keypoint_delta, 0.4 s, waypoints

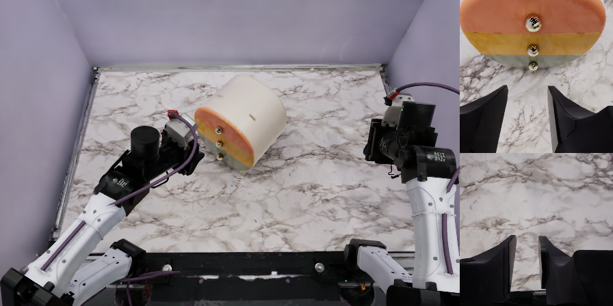R 363 716 417, 4 72 69, 100 0 -6, 26. L -93 739 432, 61 38 70, 76 -1 -65, 46. Camera 965, 0 87 49, 100 0 0

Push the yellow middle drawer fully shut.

done
